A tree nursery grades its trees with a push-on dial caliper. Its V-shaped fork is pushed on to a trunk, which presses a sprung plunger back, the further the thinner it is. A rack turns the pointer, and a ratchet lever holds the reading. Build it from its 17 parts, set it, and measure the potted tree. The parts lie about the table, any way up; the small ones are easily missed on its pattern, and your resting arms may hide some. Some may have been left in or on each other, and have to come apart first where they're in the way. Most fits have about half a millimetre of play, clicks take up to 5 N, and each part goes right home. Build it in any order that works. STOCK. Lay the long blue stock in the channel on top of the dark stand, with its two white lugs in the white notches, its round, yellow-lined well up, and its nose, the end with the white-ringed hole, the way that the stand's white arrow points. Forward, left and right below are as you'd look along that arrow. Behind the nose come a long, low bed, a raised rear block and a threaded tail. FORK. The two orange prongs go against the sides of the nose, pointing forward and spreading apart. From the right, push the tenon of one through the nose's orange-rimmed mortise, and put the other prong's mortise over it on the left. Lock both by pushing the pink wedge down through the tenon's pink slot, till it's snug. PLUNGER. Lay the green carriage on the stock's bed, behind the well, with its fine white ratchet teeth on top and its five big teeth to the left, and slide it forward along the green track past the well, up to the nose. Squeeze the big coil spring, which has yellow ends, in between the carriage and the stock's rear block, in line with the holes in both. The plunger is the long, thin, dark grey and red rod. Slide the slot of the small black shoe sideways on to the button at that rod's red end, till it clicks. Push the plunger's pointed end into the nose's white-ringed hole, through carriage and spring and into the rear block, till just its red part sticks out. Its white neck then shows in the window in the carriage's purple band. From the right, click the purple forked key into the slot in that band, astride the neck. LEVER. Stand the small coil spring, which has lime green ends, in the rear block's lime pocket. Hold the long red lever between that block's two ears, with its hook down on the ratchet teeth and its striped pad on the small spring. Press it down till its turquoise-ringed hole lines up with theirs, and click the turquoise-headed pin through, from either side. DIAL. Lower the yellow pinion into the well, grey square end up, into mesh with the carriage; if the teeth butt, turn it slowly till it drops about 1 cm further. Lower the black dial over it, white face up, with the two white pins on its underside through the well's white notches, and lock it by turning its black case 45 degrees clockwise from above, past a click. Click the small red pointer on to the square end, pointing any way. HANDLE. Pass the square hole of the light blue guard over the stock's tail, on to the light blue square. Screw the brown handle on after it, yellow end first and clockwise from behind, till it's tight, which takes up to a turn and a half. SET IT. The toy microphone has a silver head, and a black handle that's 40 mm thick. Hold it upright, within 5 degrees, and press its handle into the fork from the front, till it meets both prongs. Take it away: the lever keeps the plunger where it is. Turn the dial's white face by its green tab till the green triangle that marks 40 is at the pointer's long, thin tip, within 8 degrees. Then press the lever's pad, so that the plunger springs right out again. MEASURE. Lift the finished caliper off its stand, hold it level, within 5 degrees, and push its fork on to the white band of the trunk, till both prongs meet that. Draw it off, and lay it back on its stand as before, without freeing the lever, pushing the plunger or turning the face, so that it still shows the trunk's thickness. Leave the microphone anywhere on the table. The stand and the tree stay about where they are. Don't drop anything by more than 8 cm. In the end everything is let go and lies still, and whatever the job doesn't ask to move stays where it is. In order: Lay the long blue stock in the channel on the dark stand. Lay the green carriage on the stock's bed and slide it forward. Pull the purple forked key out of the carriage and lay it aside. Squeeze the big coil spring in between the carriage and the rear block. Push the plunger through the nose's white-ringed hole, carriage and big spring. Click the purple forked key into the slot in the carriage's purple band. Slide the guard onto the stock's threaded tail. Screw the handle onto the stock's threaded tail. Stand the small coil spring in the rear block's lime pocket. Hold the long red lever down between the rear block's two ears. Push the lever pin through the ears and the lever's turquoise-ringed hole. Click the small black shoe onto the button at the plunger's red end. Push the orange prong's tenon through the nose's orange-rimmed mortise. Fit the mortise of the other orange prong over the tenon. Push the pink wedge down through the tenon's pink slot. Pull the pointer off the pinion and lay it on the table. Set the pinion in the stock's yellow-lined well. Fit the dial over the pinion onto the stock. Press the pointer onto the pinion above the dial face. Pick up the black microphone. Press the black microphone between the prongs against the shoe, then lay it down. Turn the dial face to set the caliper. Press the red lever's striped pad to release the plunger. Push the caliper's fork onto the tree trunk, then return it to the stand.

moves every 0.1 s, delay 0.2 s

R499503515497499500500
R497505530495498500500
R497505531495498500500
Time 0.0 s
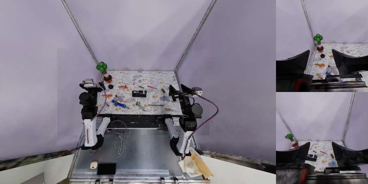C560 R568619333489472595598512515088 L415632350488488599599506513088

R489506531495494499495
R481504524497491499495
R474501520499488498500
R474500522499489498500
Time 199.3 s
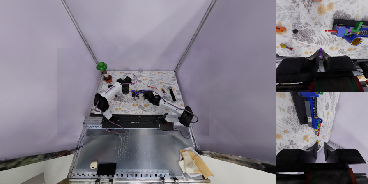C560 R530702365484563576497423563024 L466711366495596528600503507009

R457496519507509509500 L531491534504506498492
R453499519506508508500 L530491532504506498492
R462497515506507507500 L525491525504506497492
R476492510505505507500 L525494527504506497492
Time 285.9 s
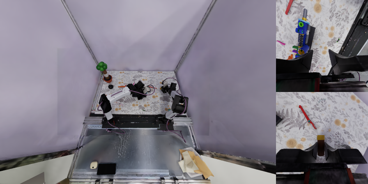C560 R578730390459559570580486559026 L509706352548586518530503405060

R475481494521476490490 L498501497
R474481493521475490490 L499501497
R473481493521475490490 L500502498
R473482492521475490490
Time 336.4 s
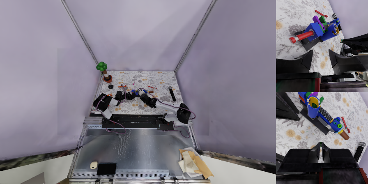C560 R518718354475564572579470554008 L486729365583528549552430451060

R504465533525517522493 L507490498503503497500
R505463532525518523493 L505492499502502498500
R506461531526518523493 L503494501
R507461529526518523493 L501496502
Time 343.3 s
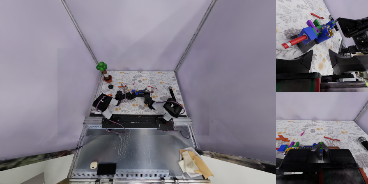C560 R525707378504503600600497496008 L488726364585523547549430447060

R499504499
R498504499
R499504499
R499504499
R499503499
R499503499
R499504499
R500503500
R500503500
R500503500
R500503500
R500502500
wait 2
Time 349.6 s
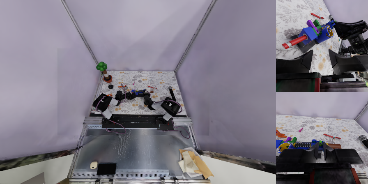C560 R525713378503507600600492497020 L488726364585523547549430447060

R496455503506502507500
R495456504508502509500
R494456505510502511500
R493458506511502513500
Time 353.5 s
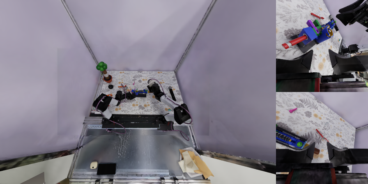C560 R542707387481546587585464538049 L488726364585523547549430447060

R520527502482479480500
R520526503482479480500
R521526503482480481500
R521526503482480481500
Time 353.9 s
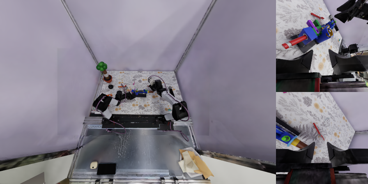C560 R549712391479562576572457555050 L488726364585523547549430447060

R521526502482480482500
R520525502482480482500
R516523505485482485500
R513520507488485487500
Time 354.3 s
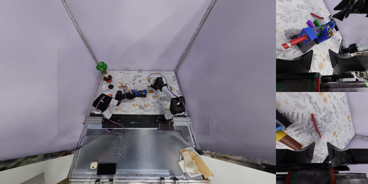C560 R556717395481576562556456570050 L488726364585523547549430447060

R508516504491488491500
R505516501493491495500
R504516499495494497500
R503517499496495499500
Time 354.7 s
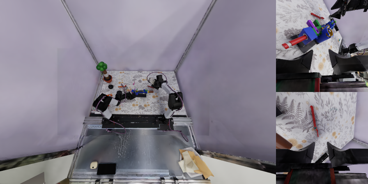C560 R560721399485583553543457580050 L488726364585523547549430447060

R502517500496496499500
R502516500497497500500
R501516501497497500500
R501515502498497501500
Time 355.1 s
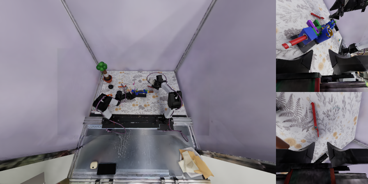C560 R561724399486585550540459582050 L488726364585523547549430447060

R501514503499497501500
R500511502499497501500
R499509501499497501500
R499508499499497501500
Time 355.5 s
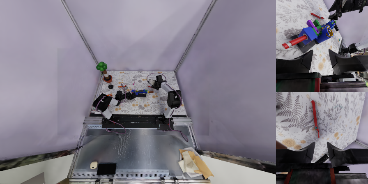C560 R562727399486586549541460582050 L488726364585523547549430447060

R499508499499497501500
R499508499499497501500
R499508499499497501500
R499508498498497501500
R500507497
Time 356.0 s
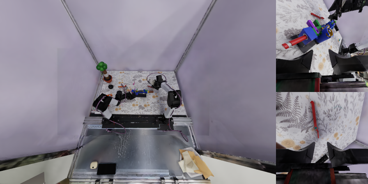C560 R561727400485586549540460582050 L488726364585523547549430447060

R500506496
R500504497
R500503497
hold
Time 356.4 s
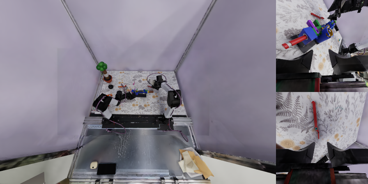C560 R561728400484586548539461583050 L488726364585523547549430447060

hold
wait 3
R499505502500500500483
R498510505499500501483
R498516508498500501474
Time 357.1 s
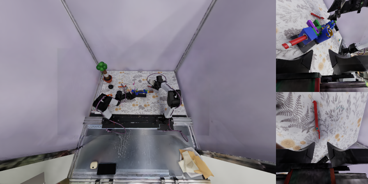C560 R561729399483586548539461584048 L488726364585523547549430447060

R498519509498500501485
R498511509500500501490
R497505512
R496501513504500501500
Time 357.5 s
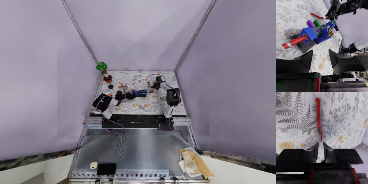C560 R561736399483589543538465586020 L488726364585523547549430447060

R496501512503500501500
R496503509
R496503508
R496503508
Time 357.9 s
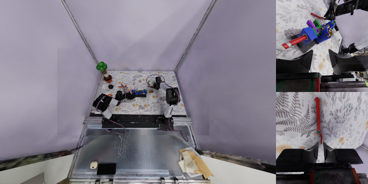C560 R561738401483589543538465586020 L488726364585523547549430447060

R496504506501500501500
R496505505
R496504503
R496500504
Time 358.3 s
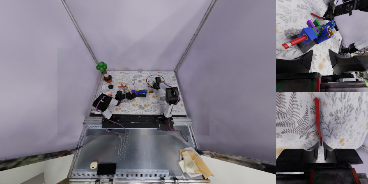C560 R561740402483588544538465585020 L488726364585523547549430447060

R496497504
R496497504
R496497504
R496497504
R497497503
R498497503
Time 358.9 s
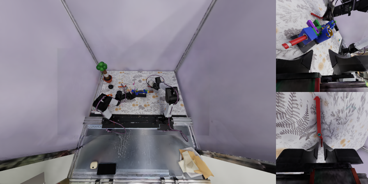C560 R561741402483589543538465586020 L488726364585523547549430447060

R499497503
R499498502
R499498502
R499498502
R499498502
R499498502
R499498502
R499498501
hold
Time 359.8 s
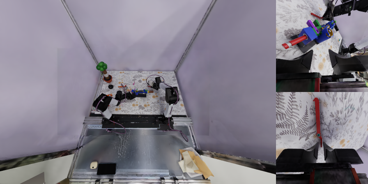C560 R560741403483588544539465585020 L488726364585523547549430447060

hold
hold
R500500500500499500481
R500500500500499500481
R500500500500499500489
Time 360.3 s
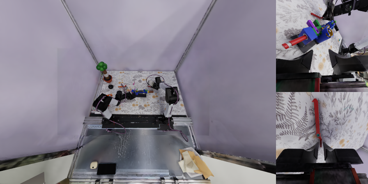C560 R560741403483588544539465585016 L488726364585523547549430447060

hold
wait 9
R501493497499500499497 L497496495495504504492
R500486495498500499497 L494492490490507509492
R494472496502497499497 L493470492492510509487
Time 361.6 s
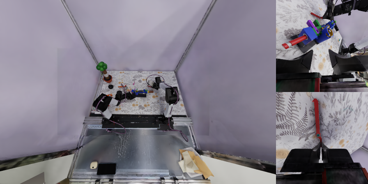C560 R560741403482588544539465585004 L488726364585524547549430447059

R487458500507494499497 L494450498497512509492
R476446498513489499497 L492447499500517511495
R466435497518485500497 L490453497499522514500
R460433493521483500497 L488457497499524516500
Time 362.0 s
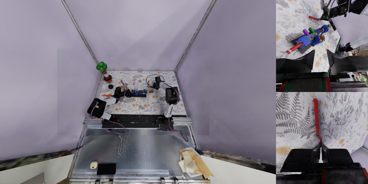C560 R559737402482588543536465587004 L487712366586527542548433444046

R459440487520482499497 L486457497499525516500
R459449484518482499497 L487459497498524515500
R459452486518483499497 L487462498497523514500
R460450487519483499497 L490463501497519511500
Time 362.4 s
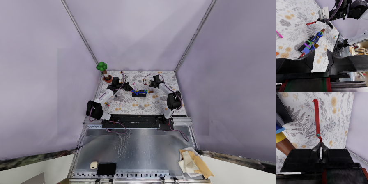C560 R547719400473580554521450584005 L484689373589533531545444430046

R460448488521483500497 L492461504499515509500
R464449489520484500497 L503474501499512505500
R467452490519486500497 L513487498498510503500
R473459493517488500497 L517500495496508502500
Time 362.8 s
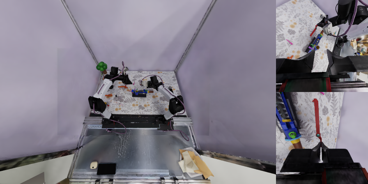C560 R533706395462571559505438578005 L482672380589540521540454421046

R473459493517489500497 L515504493495507501500
R472456493518489501497 L511503493497505501500
R473454494517489501497 L505501493498504500500
R472450494519489502497 L504500494498504500500
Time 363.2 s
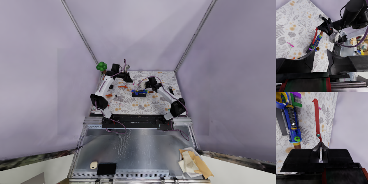C560 R524698392454565561493429571005 L485670382589542517537455419046

R473446495519489502497 L504500493498504500500
R473445496519490503497 L504500494498504500500
R474445496518491504497 L504500494498503500500
R479449497516493505497 L503501495498503500500
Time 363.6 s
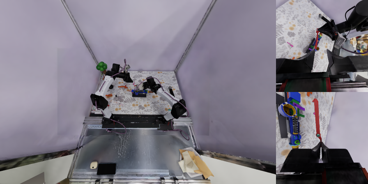C560 R515691388447560560483423562005 L485670381589543517537454419046

R483455497514494505497 L502501496
R486458497513495505497 L501500498
R487460497512496506497
R488462497512497506497
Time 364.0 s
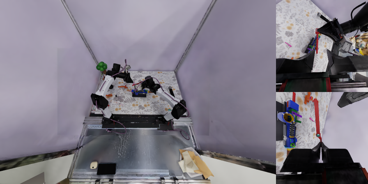C560 R509684387442555560478418554005 L486671380589543514535453419046

R489462498511497506497
R490462498511497506497
R491462498511498506497
R491464498510498506497
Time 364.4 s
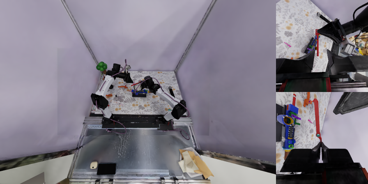C560 R506681386440553560476417550005 L486671380589543513534453419046

R492467498509498506497
R495468499508499506497
R497470500508500506497
R497472499507500506497
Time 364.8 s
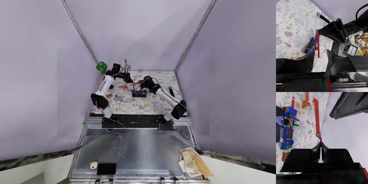C560 R505679386438551560476415547005 L486671380589543513534453419046

R497473499507500506497
R497473499507500506497
R498474500507500506497
R499479500506500505497
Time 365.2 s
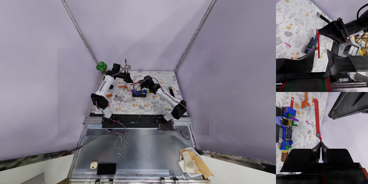C560 R504678386438550560476415546005 L486671380589543513534453419046

R499488501503500503497
R500498501
R499504501
R500507501
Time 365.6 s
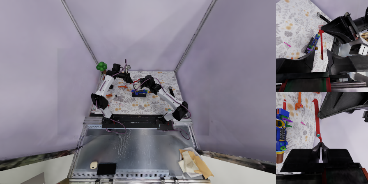C560 R504671385435543563481411541005 L486671380589543513534453419046

R500507501
R500507501
R500506501
R500506501
R500506501
R500506501
R500506501
R501505501
R501503500
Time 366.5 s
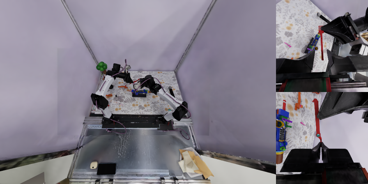C560 R504670386435542563481411540005 L486670380589543513534453419046

R501502500
R501502499
R501502499
R500502499
R501502499
R501502499
R501502500
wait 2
L504500502500498500481
L508500504500497500481
